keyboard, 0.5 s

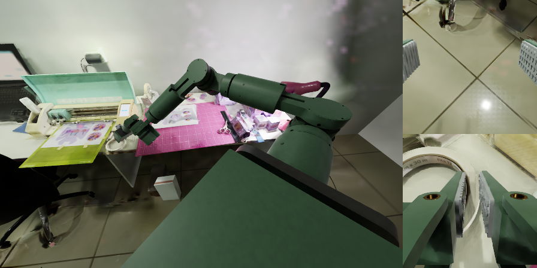R -451 557 535, -56 71 42, 60 0 80, 12. L -700 795 -26, -56 69 45, 65 3 76, 85. Base. Head -49 46. Camera 581, -1 70 71, 100 1 0

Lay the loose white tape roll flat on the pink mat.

R> d25 r11 w7 x5 B 0 0 -0.1
